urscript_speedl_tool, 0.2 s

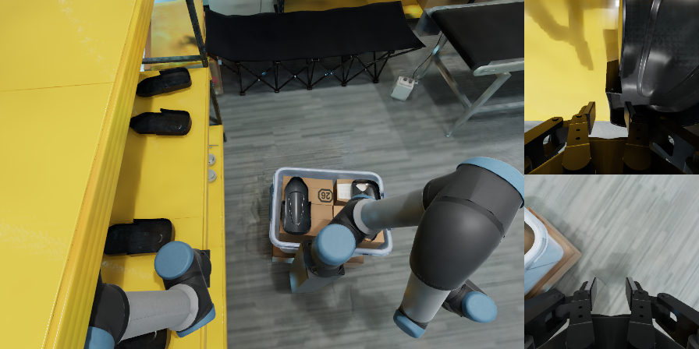R 616 1073 69, 20 97 17, 65 0 -76, 34. L -447 984 -129, 71 70 9, -12 0 99, 34. Camera 1044, -2 88 48, 100 2 0

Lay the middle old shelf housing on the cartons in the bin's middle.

speedl(in_tool([0.000, 0.000, 0.000, 0.00, 0.00, 0.00]), a=5) # right
rq_move(152) # right
speedl(in_tool([-0.022, 0.002, -0.204, 0.00, 0.00, 0.00]), a=5) # left
rq_move(152) # left
